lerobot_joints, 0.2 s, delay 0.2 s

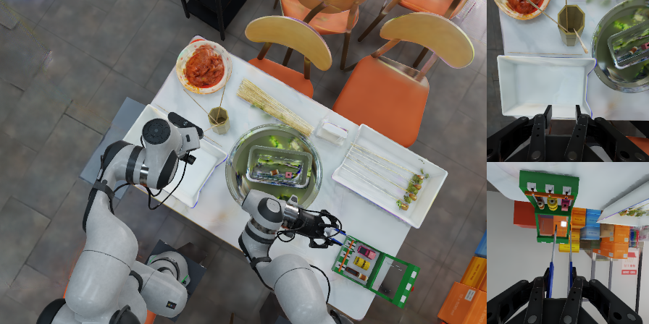R joints 29 25 17 -118 -59 72 -32, 444 -179 238, 16 -98 -15, 98 17 -6, 41. L joints 6 -21 14 -140 6 119 15, 400 431 279, -1 0 -100, 0 -100 0, 45. Camera 352 144 1475, 12 8 -99, 52 -85 0
{"right_j1.pos": 29.0, "right_j2.pos": 24.6, "right_j3.pos": 16.5, "right_j4.pos": -118.2, "right_j5.pos": -59.5, "right_j6.pos": 71.5, "right_j7.pos": -32.3, "right_grip.pos": 45, "left_j1.pos": 5.7, "left_j2.pos": -20.9, "left_j3.pos": 13.6, "left_j4.pos": -139.9, "left_j5.pos": 6.4, "left_j6.pos": 118.5, "left_j7.pos": 15.2, "left_grip.pos": 51}

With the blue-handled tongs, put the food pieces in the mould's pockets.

{"right_j1.pos": 23.7, "right_j2.pos": 13.2, "right_j3.pos": 19.7, "right_j4.pos": -111.5, "right_j5.pos": -50.1, "right_j6.pos": 88.8, "right_j7.pos": -57.5, "right_grip.pos": 45, "left_j1.pos": 5.7, "left_j2.pos": -20.9, "left_j3.pos": 13.6, "left_j4.pos": -139.9, "left_j5.pos": 6.4, "left_j6.pos": 118.5, "left_j7.pos": 15.2, "left_grip.pos": 51}
